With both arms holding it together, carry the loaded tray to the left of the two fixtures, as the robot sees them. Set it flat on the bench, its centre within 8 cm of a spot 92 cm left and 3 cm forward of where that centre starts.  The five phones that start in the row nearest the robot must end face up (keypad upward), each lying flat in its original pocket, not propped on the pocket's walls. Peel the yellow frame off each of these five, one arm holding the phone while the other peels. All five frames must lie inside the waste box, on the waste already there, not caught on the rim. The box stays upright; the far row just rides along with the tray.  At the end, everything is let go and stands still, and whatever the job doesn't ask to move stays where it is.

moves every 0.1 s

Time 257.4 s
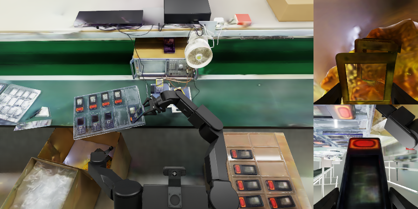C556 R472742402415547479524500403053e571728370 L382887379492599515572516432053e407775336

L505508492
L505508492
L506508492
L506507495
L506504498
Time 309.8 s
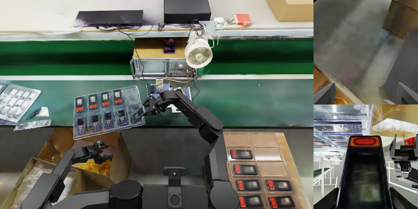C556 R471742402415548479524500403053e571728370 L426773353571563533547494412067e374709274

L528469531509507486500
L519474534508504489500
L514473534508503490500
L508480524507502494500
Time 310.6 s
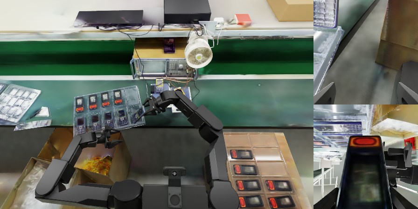C556 R471742402415548479524500403053e571728370 L441762373588538529533493406067e373725293

L506481526506500493500
L509476529507502491500
L515473537508503489500
L510480526506502493500
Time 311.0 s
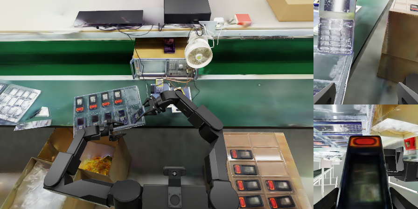C556 R471742402415548479524500403053e571728370 L446758382593527527529495404067e375732304

L507480524505501493500
L509476529506502491500
L515474537508503489500
L511480525506501493500e510516524
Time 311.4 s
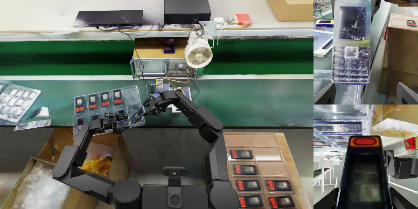C556 R471742402415548479524500403053e571728370 L452753392596515523524497403067e378738315

L510485520504499496500e508512516
L513486516504500496500
L519492516502501496500
L515491510503501497500
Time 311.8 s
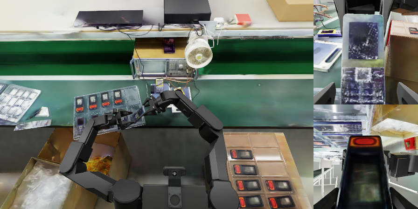C556 R471742402415548479524500403053e571728370 L459751397597510522522498403067e382742321

L509491507
L507492507
L511491504
L511491503
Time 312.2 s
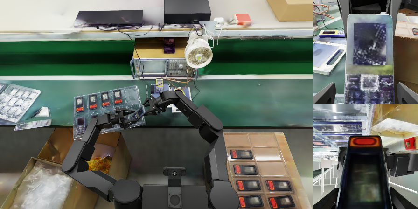C556 R471742402415548479524500403053e571728370 L461752400597509524524497403067e383744323

L510490501
L511490500
L511490499503501500500
L511490500
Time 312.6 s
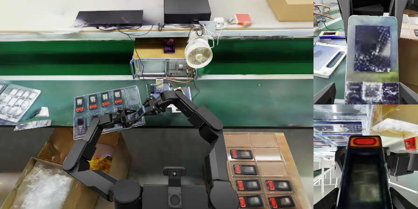C556 R471742402415548479524500403053e571728370 L464752401596509525525497403067e384744324

L509490498503502500500
L507490498503502500500
L504490499
L503490498
L503490498
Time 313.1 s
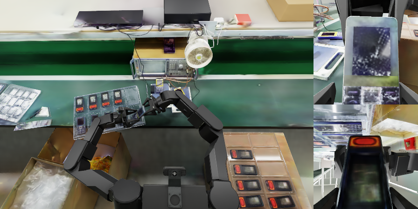C556 R471742402415548479524500403053e571728370 L465752401597509524525497403067e385745325

L503490498
L502491499
L501494500
L501497500
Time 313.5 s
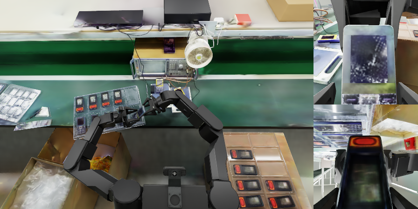C556 R471742402415548479524500403053e571728370 L466750401597508524524499403067e385744325

hold
hold
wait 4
L500500500500500500475
L500500500500500500475
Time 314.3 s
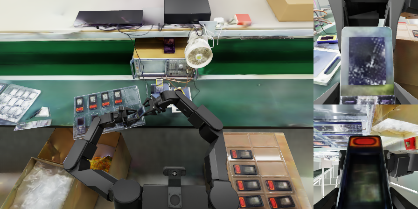C556 R471742402415548479524500403053e571728370 L466749400597508523523500403055e385744325

L499500500500500500487
L499500501500500500490
L499500501500500499490
L499500501500499500490
R500500500500499500518
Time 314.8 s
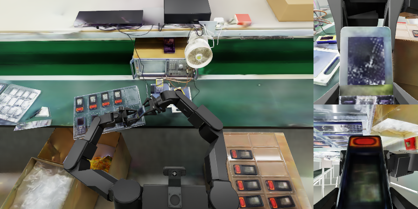C556 R472742402415548479524500403055e571728370 L466749400597508523523500403054e385744325

R500500500500499500518
R498499500500500500513
R498499500
hold
